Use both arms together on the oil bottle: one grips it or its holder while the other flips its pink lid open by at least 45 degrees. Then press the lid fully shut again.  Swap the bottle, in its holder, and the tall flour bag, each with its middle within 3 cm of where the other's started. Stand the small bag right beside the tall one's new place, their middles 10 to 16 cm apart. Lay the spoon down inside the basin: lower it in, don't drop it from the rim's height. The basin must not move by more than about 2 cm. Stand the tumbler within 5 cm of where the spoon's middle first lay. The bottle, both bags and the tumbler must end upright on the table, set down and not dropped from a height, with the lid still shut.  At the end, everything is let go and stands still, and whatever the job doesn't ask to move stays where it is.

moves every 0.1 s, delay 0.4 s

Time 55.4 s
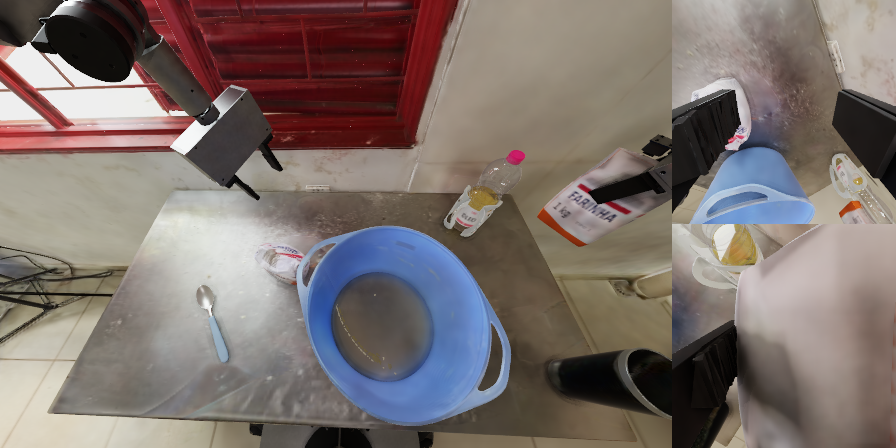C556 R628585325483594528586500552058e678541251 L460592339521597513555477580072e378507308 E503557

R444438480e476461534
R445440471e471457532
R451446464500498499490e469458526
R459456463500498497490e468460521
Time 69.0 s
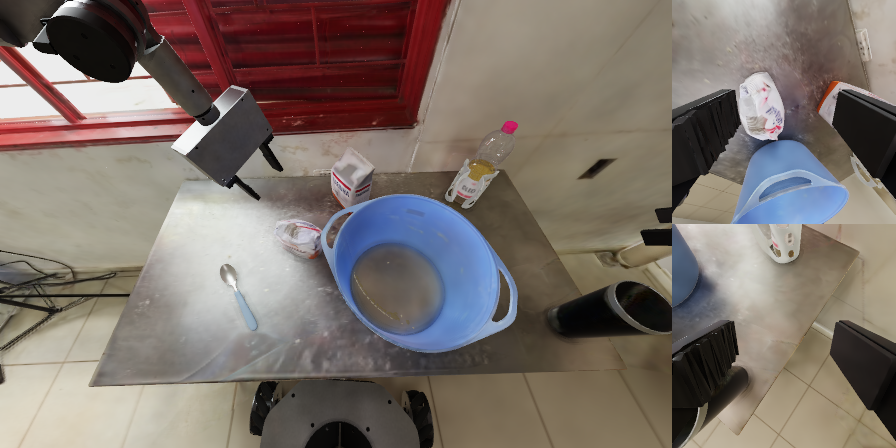C557 R646592306463582543581505559072e674567214 L460592338521597513556477580072e377507307 E503557

B485512494
B485512494
B485512494
B485512494
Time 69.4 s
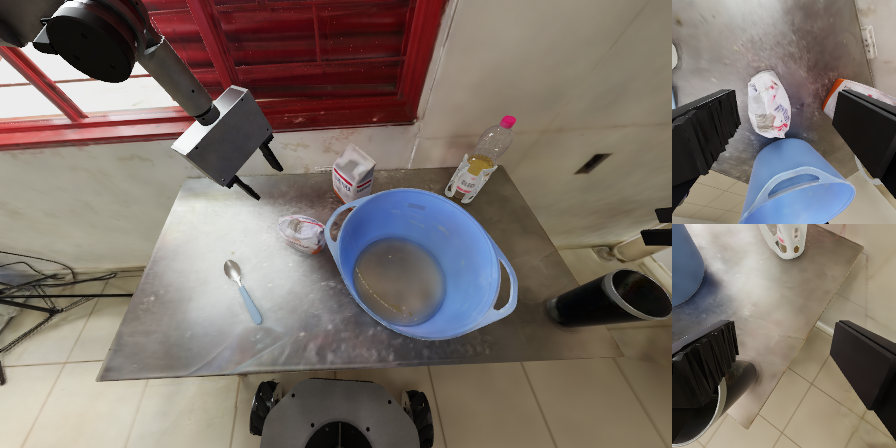C557 R649594306463582543580505559072e677569214 L463594338521597513556477580072e380509307 E503557

B485512494
B485512495
B484512495
B484512494
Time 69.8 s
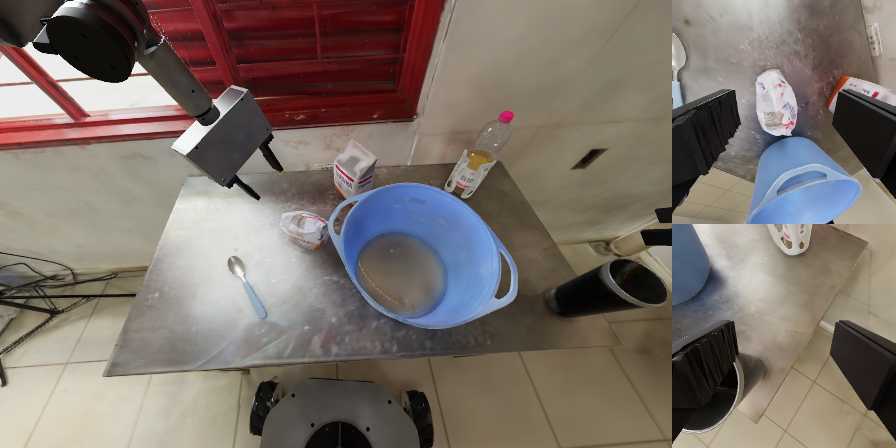C557 R645594308463582543581505559072e673569215 L459593340521597513556477580072e376508309 E503557

B484512494
B485513494
B485513494
B485513494
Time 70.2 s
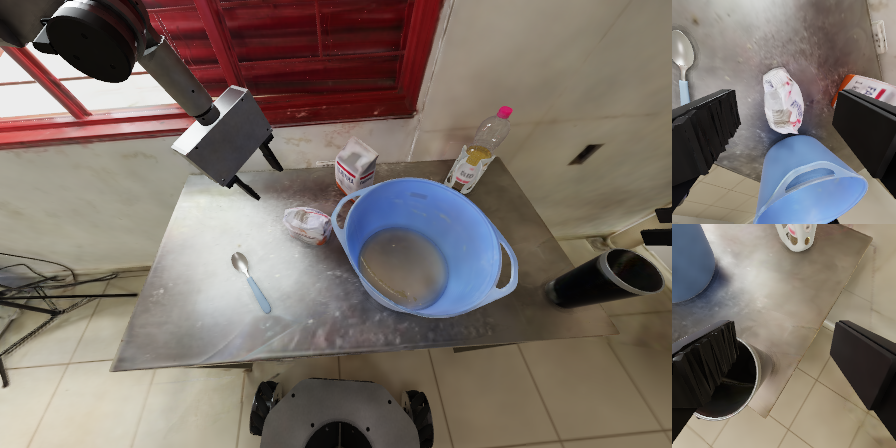C557 R642593305463582543580505559072e671568213 L456593336521597513555477580072e373508305 E503557

B485512494
B484512494
B488509496
B492506498
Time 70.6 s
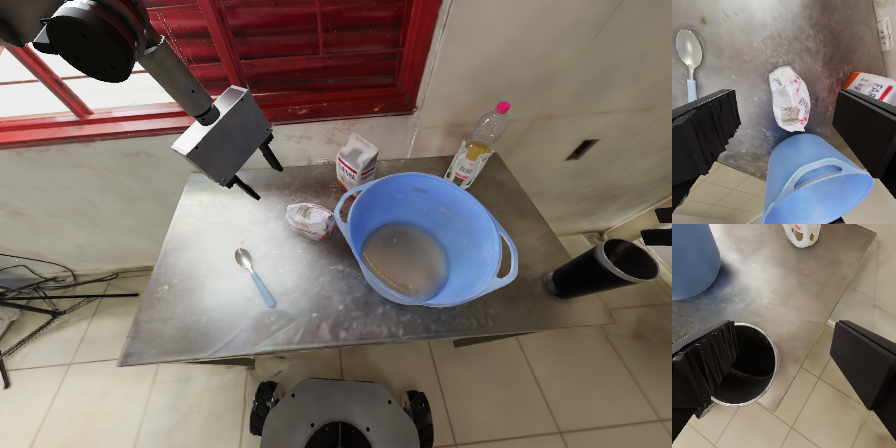C557 R646594307463582543580505560072e675569215 L459594338521597513555477580072e377509306 E503557

B496503499
hold
hold
hold
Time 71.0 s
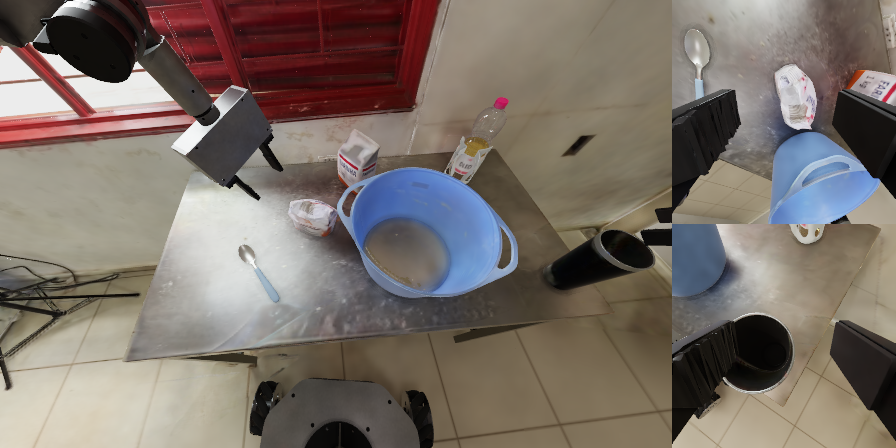C557 R642592306463582543580505560072e671567214 L456591337521597513555477580072e374506306 E503557

L508501499e510498502
L529505497500499501500e531494505
L553511493e555492508
L564517485e565495506
L561519480e562499502
L541514483e542501500
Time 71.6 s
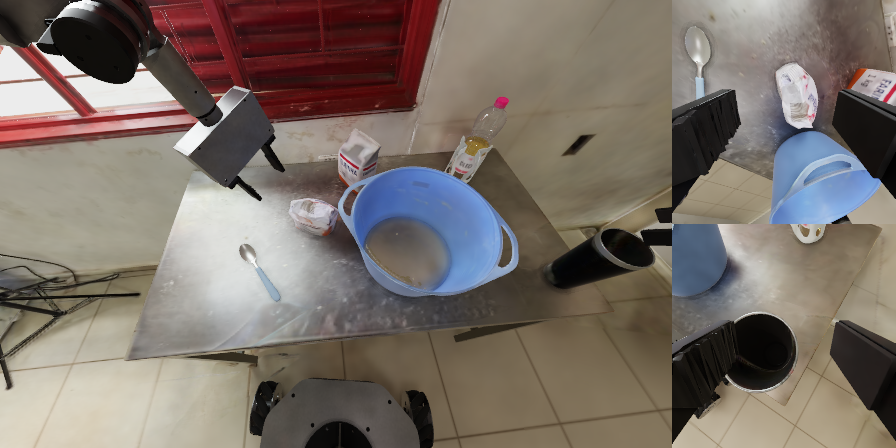C557 R646593306463582543581505559072e674568213 L463593338521597513555477580072e381507308 E503557

L516506492e515501500
L503501498
hold
hold
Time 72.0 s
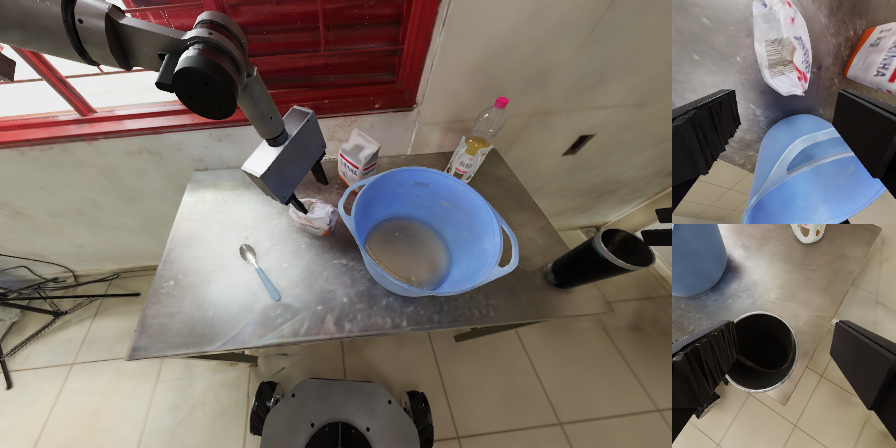C557 R646593305463582543581505559072e674568213 L487599332520597513555478580072e404505310 E503557

hold
L500500500500502500500e498501501
L499500500501504500500e497501501
L499499500501507501500e497501501
L498498500502512502500e498501501
L498498500503515502500e497501501
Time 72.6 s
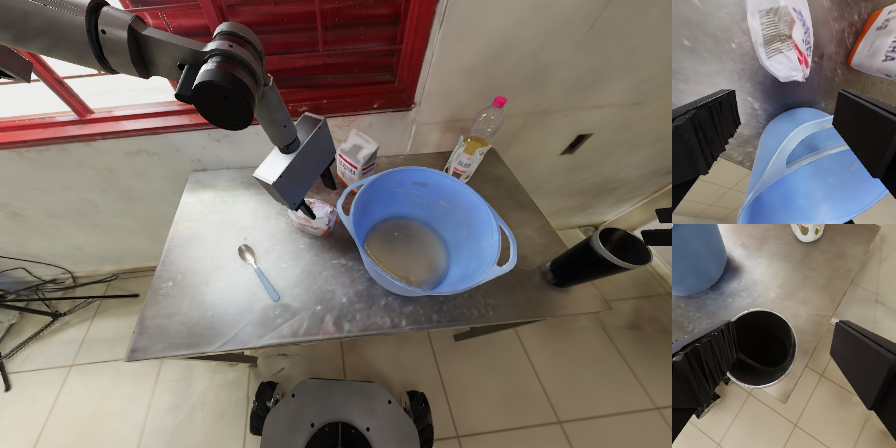C557 R646593306463582543581505559072e674568213 L489600331520597513556478580072e407505310 E503557

L497498499503517503500e496502501
L496498500504519503500e496502501
L497497500504521503500e495502501
L496497500504522504500e496503502
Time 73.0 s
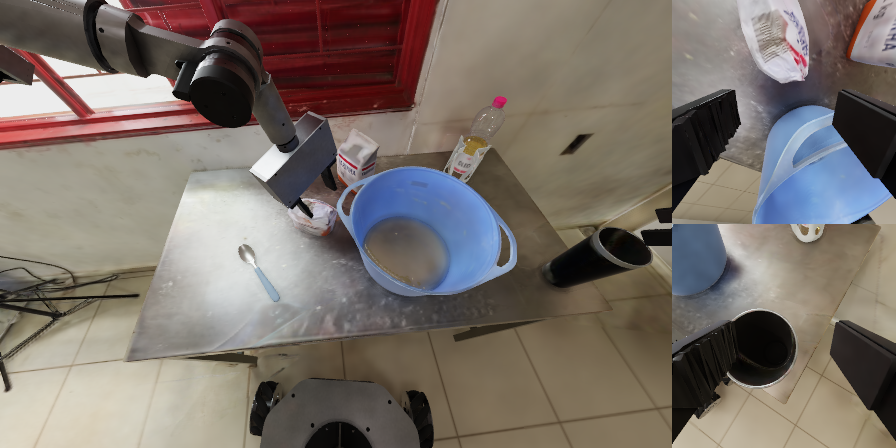C557 R646593306463582543581505559072e674568213 L489600331520597513564477573072e407506310 E503557

L496497500505523504500e495503502
L496497500505524504500e494503502
L495497500505524504500e494502501
L495496501505525504500e494502501
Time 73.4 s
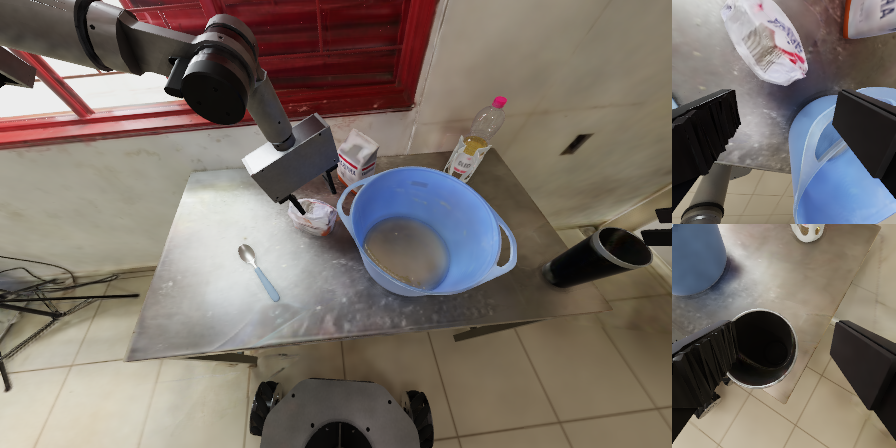C557 R646593306463582543581505559072e674568213 L487599330519597513584477550072e405507311 E503557

L496496501504524504500e494503501
L496497501504522503500e495503501
L496497501504521503500e494502501
L496497501504520503500e496502501
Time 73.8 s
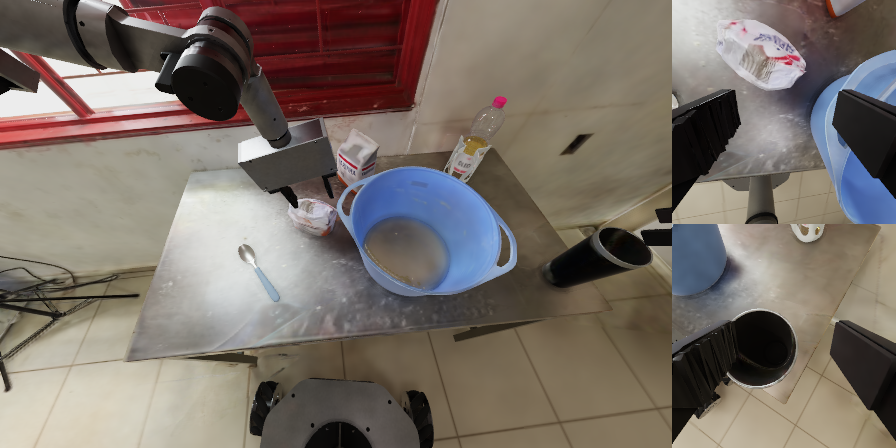C557 R646593306463582543581505559072e674568213 L485597331518597514598481510072e403508312 E503557

L496497500503518503500e496502501
L496498500502515503500e497502501
L498498501502512502500e498502501
L498498501502508501500e498501501
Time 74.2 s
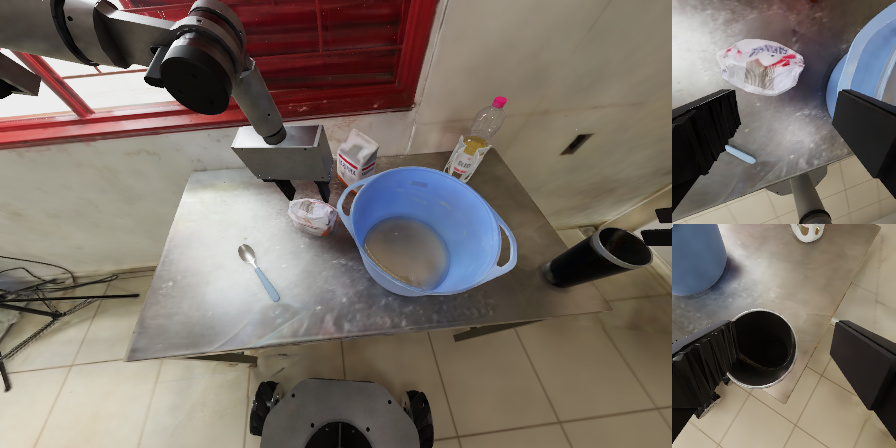C557 R646593306463582543581505559072e674568213 L484596331517598514596486476072e401509312 E503557

L499499500501505501500e499501500
Le500500500
hold
hold
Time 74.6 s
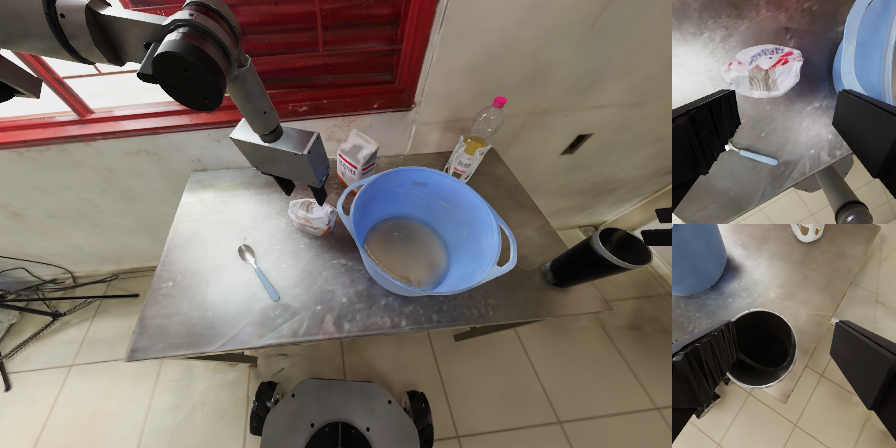C557 R646593306463582543581505559072e674568213 L482595331516598514590491457072e400510313 E503557

hold
hold
L500500501e499500500
L500501501501504500500e499501501
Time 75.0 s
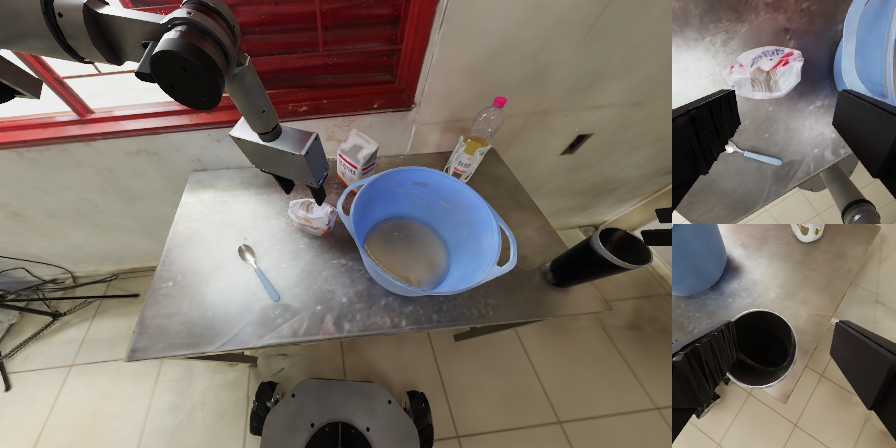C557 R646593306463582543581505559072e674568213 L482595331516598514588492453072e400510313 E503557

L500502501502508501500e499503501
L499503502502511502500e499504502
L499505503502514502500e499505502
L499506504503517502500e499506503
L499506504504519503500e499507503
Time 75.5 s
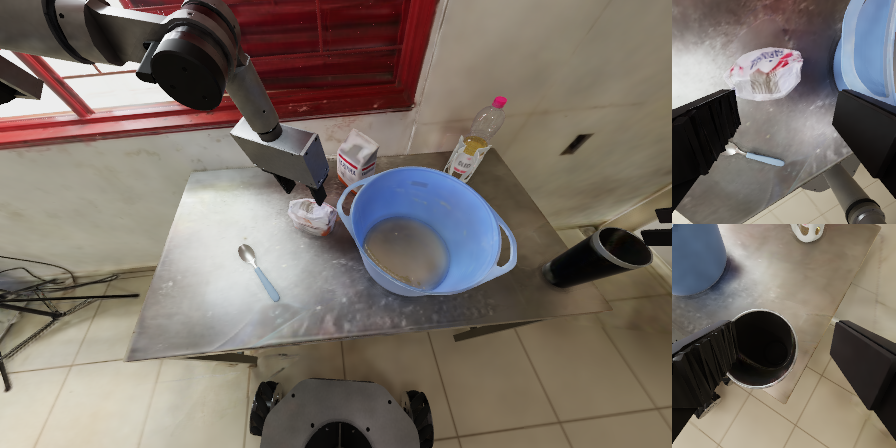C557 R646593306463582543581505559072e674568213 L482595332516598514587492451072e400510313 E503557

L499507504504520503500e499508503
L499507504504522503500e499508503
L498508504505524504500e499508503
L499508505505524504500e500509503
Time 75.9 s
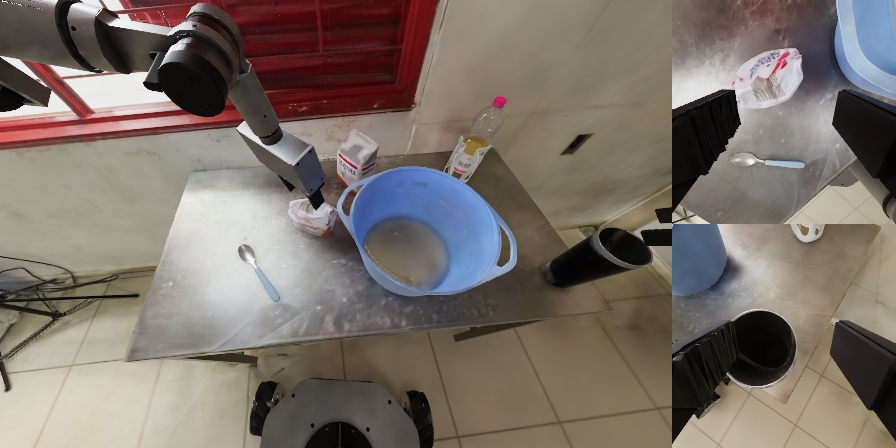C557 R646593306463582543581505559072e674568213 L482598333516598514571498430072e399513314 E503557

L499508505504524504500e500509503
L498508504504524504500e499509503
L498507504505523504500e499509503
L499508504505522504500e499509503
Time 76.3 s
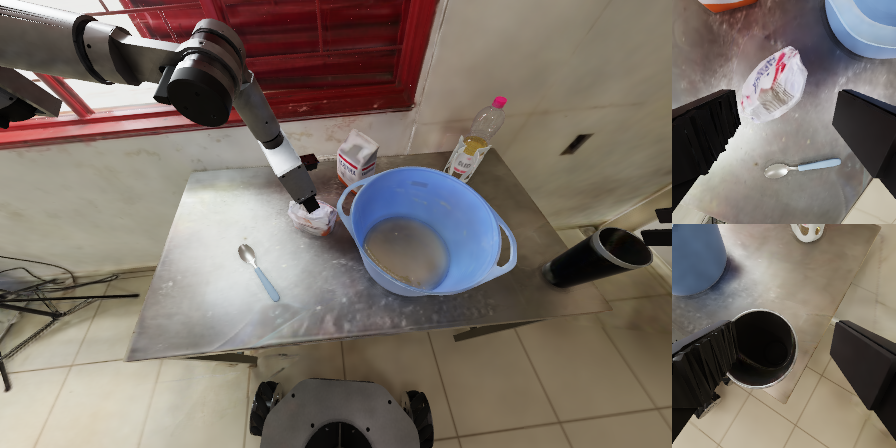C557 R646593306463582543581505559072e674568213 L481600335517597516547506412072e399516315 E503557

L499507504504520504500e499508502
L498507504503519504500e499507502
L498506503503517503500e498507502
L498505503503514502500e498506501
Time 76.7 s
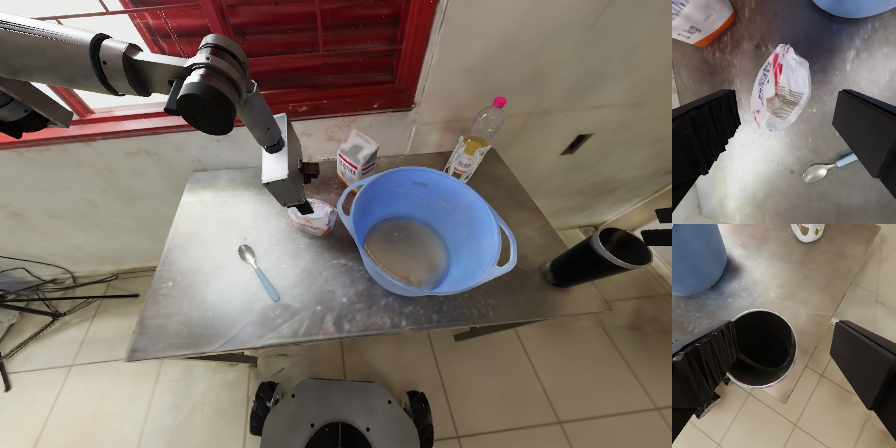C557 R646593306463582543581505559072e674568213 L481604337517597517506516401072e398520317 E503557

L499504502502512502500e499504501
L499503502502509502500e500503501
L500501501501504501500e500502500
Le500501500
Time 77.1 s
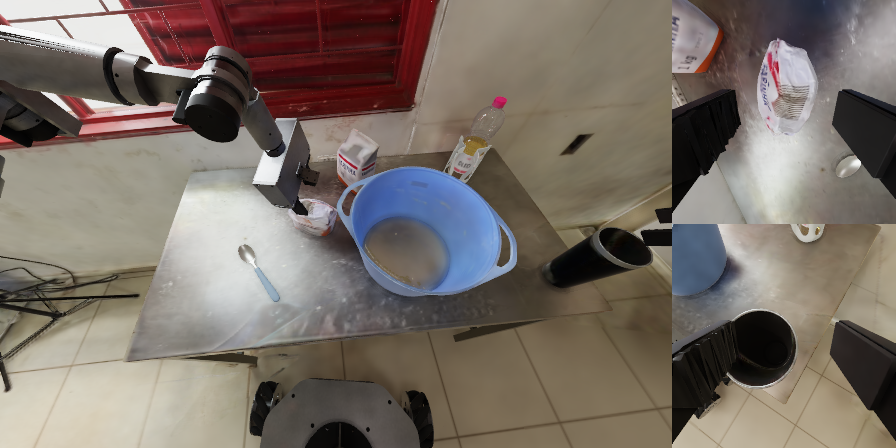C557 R646593306463582543581505559072e674568213 L480607338517597517478521405072e398523318 E503557

hold
hold
hold
hold
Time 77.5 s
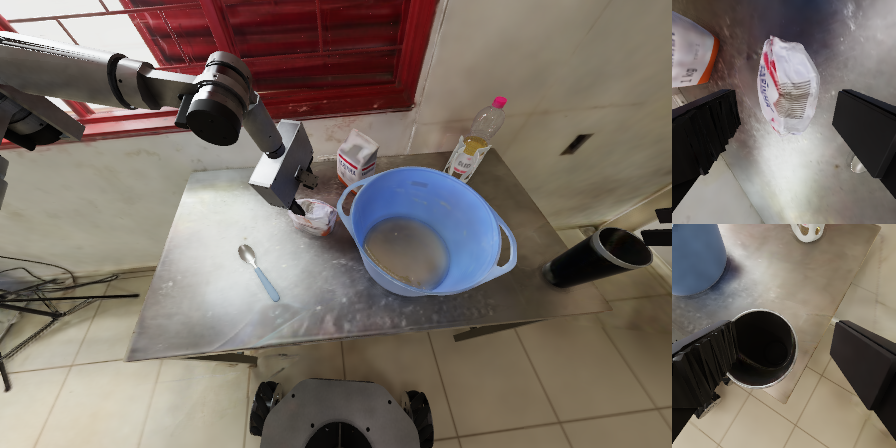C557 R646593306463582543581505559072e674568213 L480608339517597517467522408072e398524318 E503557

L500506501
L501512502
L501514502
L501514503
L500513503
L500510502
L501511502
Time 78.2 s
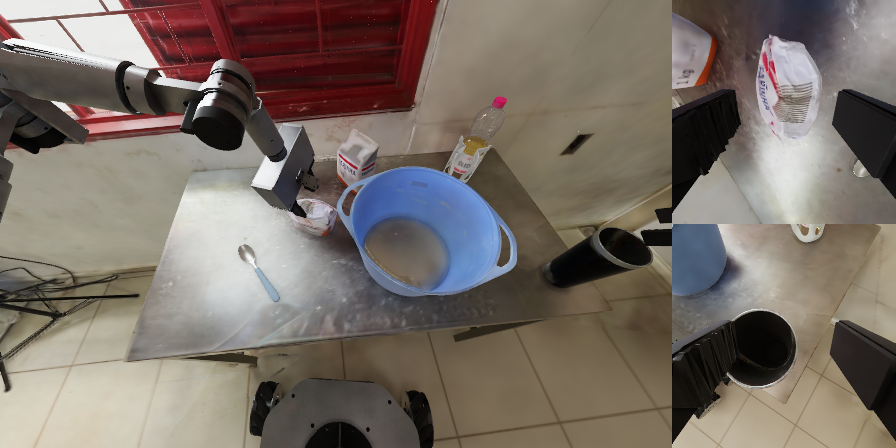C557 R646593306463582543581505559072e674568213 L480610339517597517467522408072e398526318 E503557

L501513502
L501514502
L501514502
L501514502
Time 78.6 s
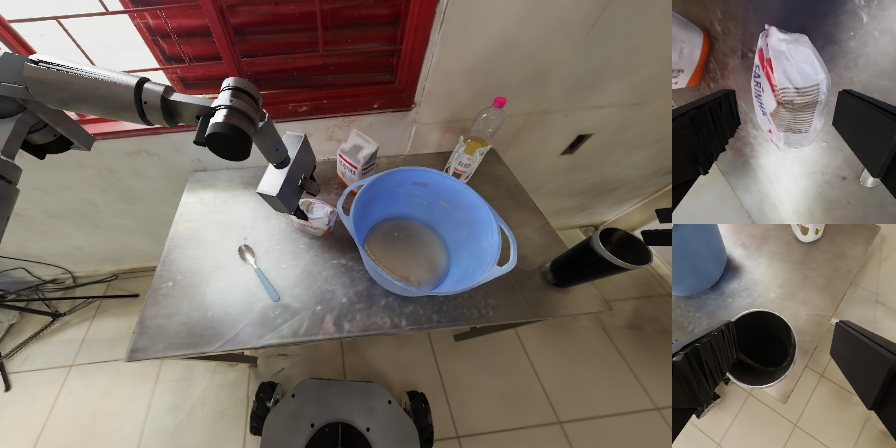C557 R646593306463582543581505559072e674568213 L481615340517597517467522408072e399528319 E503557

L500511502
L500507502
L500506502
L500504501500500500460
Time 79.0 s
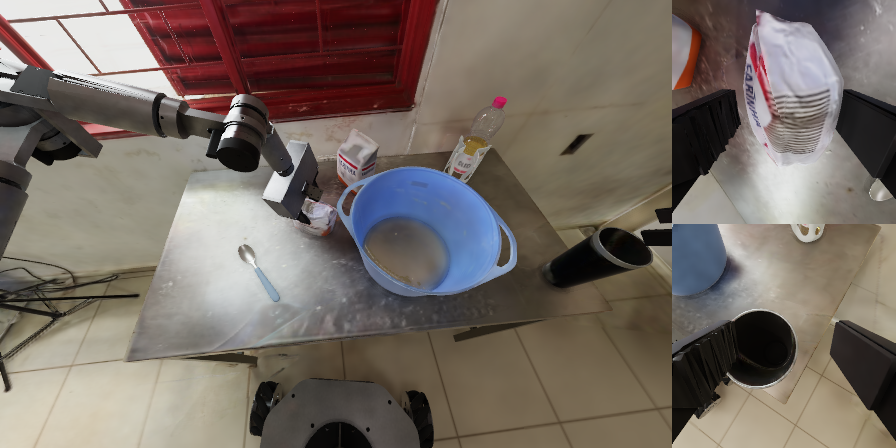C557 R646593306463582543581505559072e674568213 L481621341517597517466522408072e400531319 E503557

L500501500500500500460
L500500500500500500460
L500500500500500500460
L500499500501500500460
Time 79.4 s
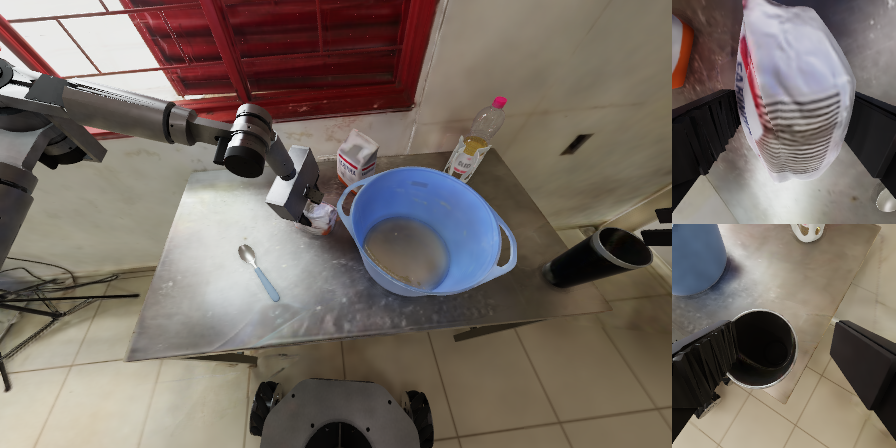C557 R646593306463582543581505559072e674568213 L481625342517597517467522408066e401533320 E503557

L500497500
L500494500
L500489500
L500487501
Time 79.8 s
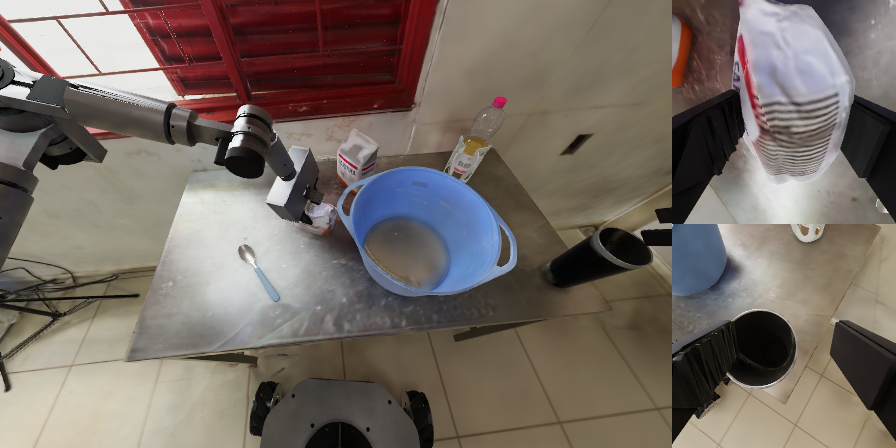C557 R646593306463582543581505559072e674568213 L481625342517597517467522408060e401533320 E503557

L501485501
L500485500
L500485500
L501485500
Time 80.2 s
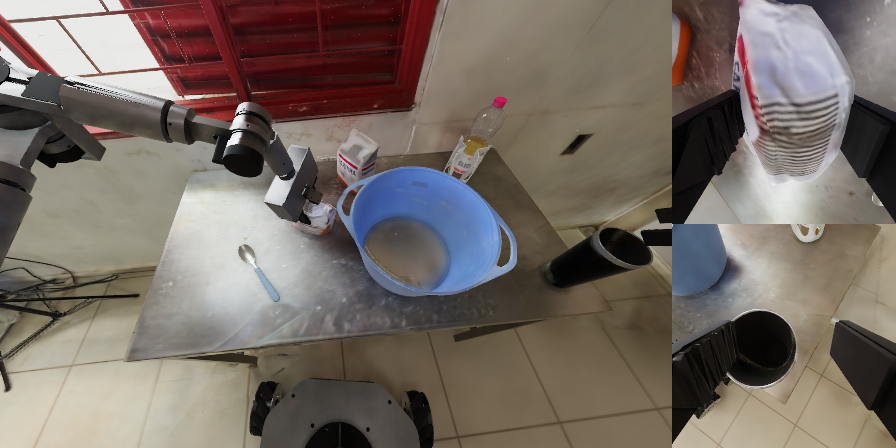C557 R646593306463582543581505559072e674568213 L481623341516597517467521408060e401532320 E503557

L501488500
L501494501
L500498501
hold
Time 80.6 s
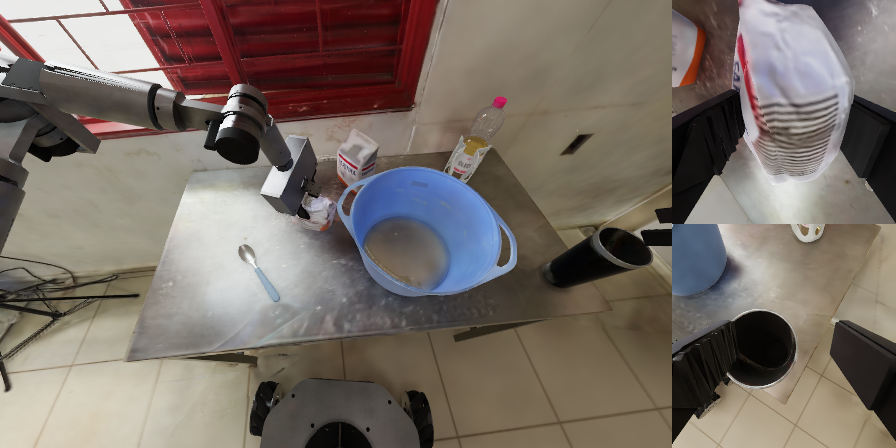C557 R646593306463582543581505559072e674568213 L481617341516597517467521408060e400529319 E503557

hold
hold
L502500504e503500500
L505502517499500501490e510501500
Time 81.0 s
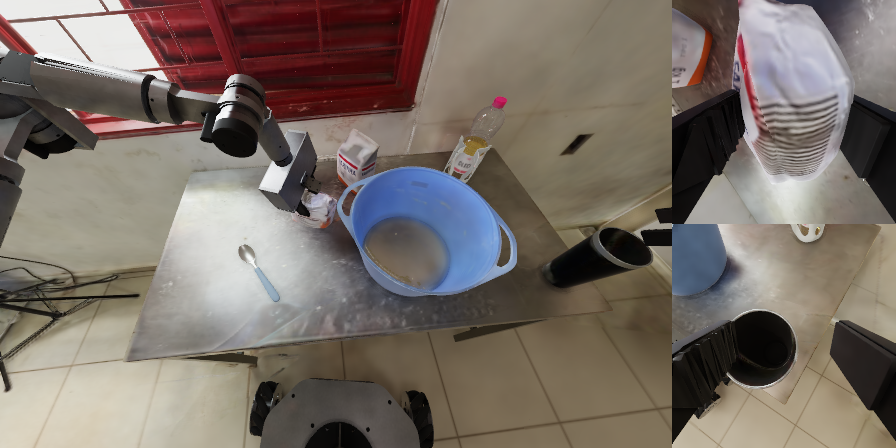C557 R646593306463582543581505559072e674568213 L481615342516597517467522408059e401528319 E503557

L509503531e519503500
L511503537e523504499
L512502537e524505499
L510501534e522505498
L506500520501500499490e512502499
L502499508e503500499
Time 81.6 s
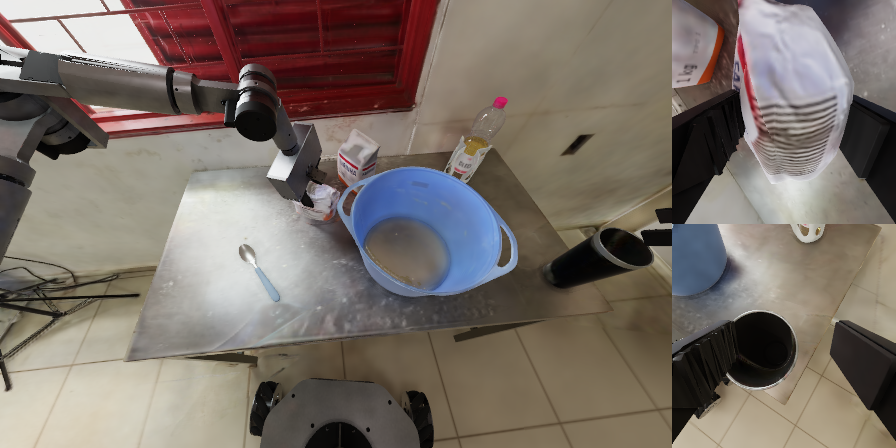C557 R646593306463582543581505559072e674568213 L483616349515597516466521408059e404529319 E503557

hold
hold
hold
hold
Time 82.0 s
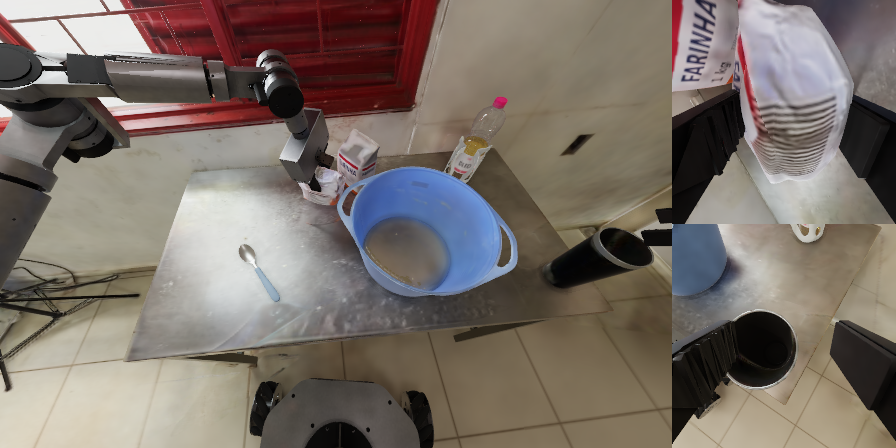C557 R646593305463582543581505559072e674568213 L487616363516597517467522408059e413531318 E503557

L500506499
L500512499
L500514499
L500513500
L500508500
L500506500
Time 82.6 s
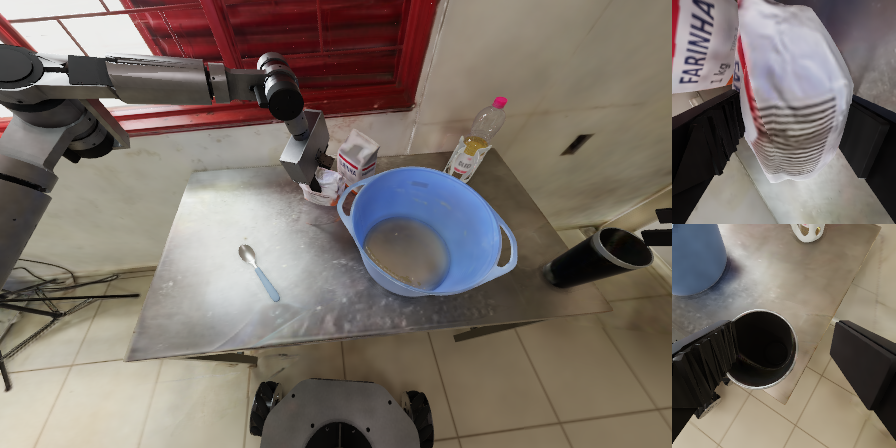C557 R646593305463582543581505559072e674568213 L487618363516597518466522409059e413531318 E503557

L500504500
L499504500
L500504500
L500505500
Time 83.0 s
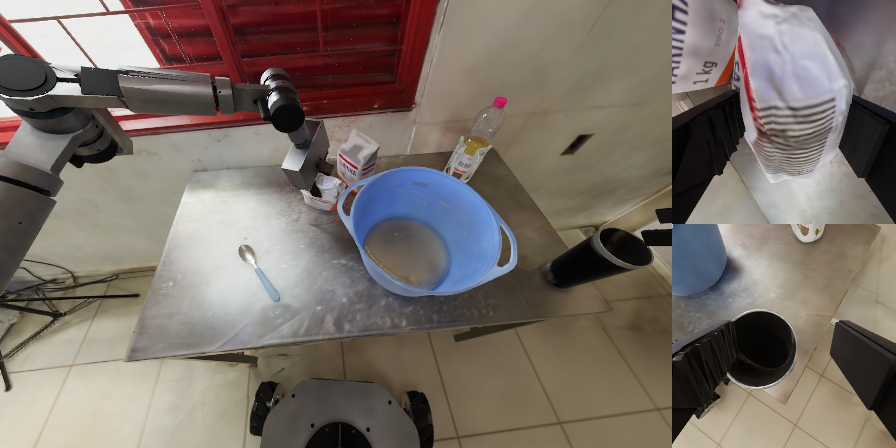C557 R646593305463582543581505559072e674568213 L487622362516597517466522409059e413533319 E503557

L500503500
L500502500
L499501500500500500514
L499500500500500500514
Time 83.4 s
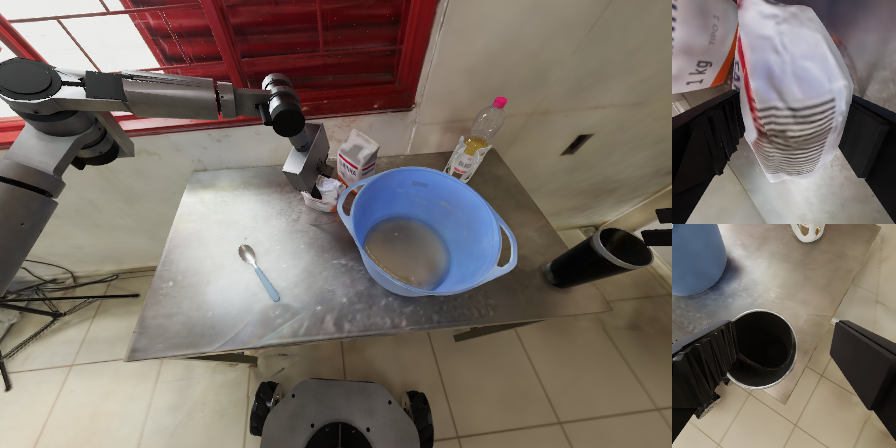C557 R646593305463582543581505559072e674568213 L487624362516597517466522409059e413534319 E503557

L500500500500500500508
hold
hold
hold
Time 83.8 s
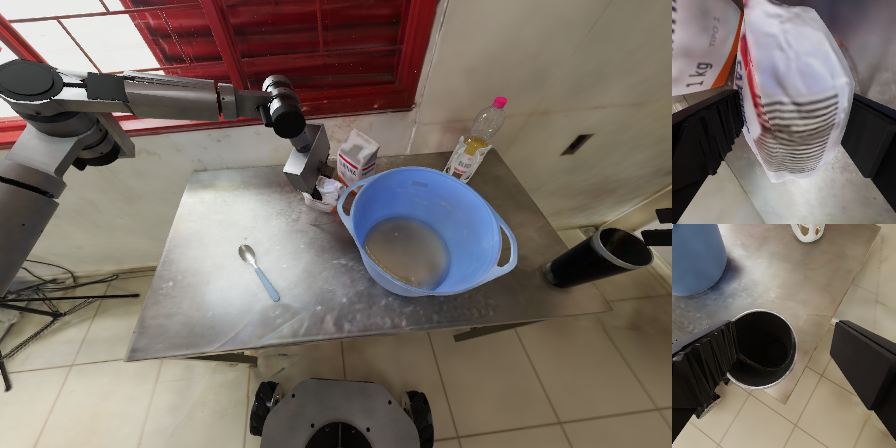C557 R646593305463582543581505559072e674568213 L488624363516597518466522409069e413535319 E503557

L500494499
L499488499
L499485499
L500485498
L500485498
L500486499
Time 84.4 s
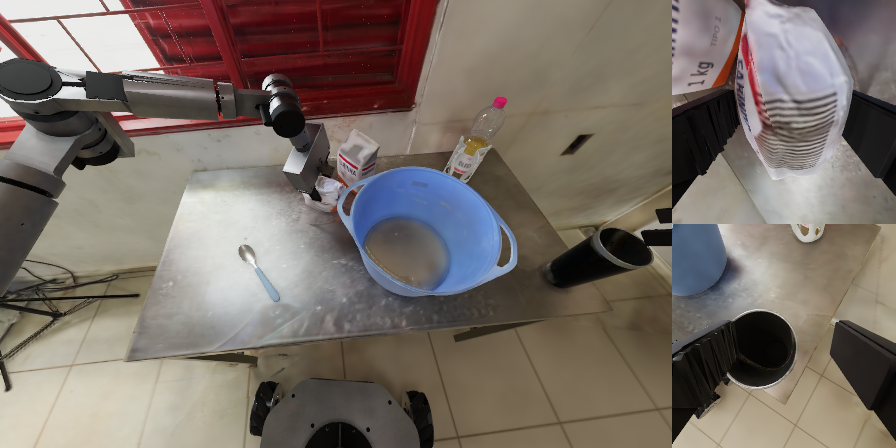C557 R646593306463582543581505559072e674568213 L488623363516597518466522409073e413534319 E503557

L500489499
L500489499
L499486499
L500485499
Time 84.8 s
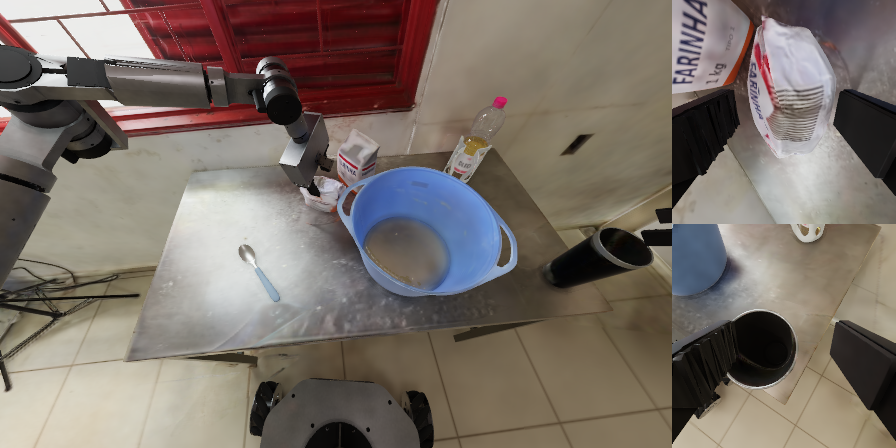C557 R646593306463582543581505559072e674568213 L487617362516597518466523409073e412531318 E503557

L500486499
L499486498
L500485498
L500488499
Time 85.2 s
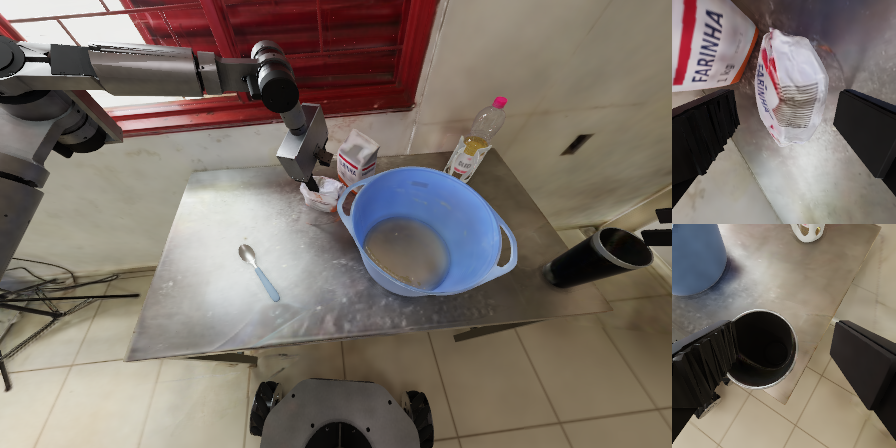C557 R646593306463582543581505559072e674568213 L487612361516597518466522409073e411528318 E503557

L500489499
L499487498
L500485498
L500486499
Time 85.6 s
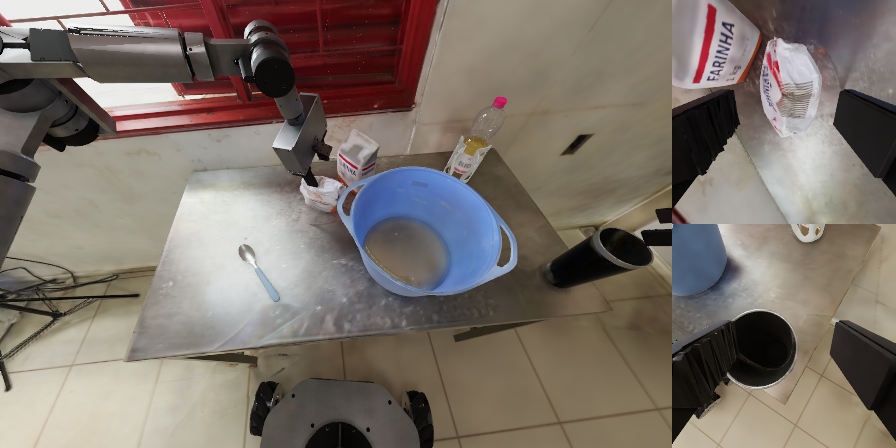C557 R646593306463582543581505559072e674568213 L487606360516597518466522409073e411525317 E503557

L500485499
L500485498
L500489498
L500495500
